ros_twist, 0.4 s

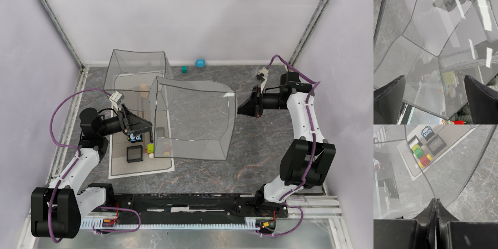R 308 -193 238, 20 93 -30, 83 -32 -46, 0. L 228 130 247, 35 -94 -1, -32 -13 94, 78. Camera -167 -24 966, 49 2 -87, 3 -100 -1

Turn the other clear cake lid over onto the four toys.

right_twist: {linear: {x: -0.010, y: 0.040, z: -0.027}, angular: {x: -0.01, y: 0.70, z: -0.02}}
right_gripper: {position: 0.000}
left_twist: {linear: {x: -0.013, y: 0.043, z: -0.022}, angular: {x: -0.15, y: 0.68, z: 0.18}}
left_gripper: {position: 0.078}
